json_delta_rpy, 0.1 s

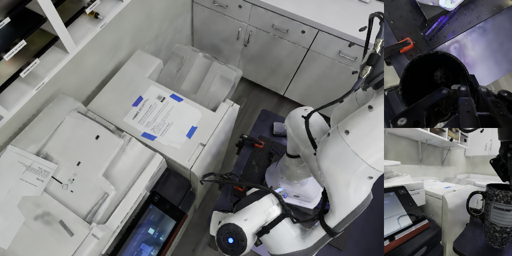R 67 240 86, -21 -33 -92, -84 54 0, 8. Camera 199 413 1020, 19 -38 -90, -89 -45 0

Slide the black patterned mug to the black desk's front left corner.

{"arm": {"position": {"x": -0.2, "y": -0.1, "z": -2.8}, "grip": 0.00}}
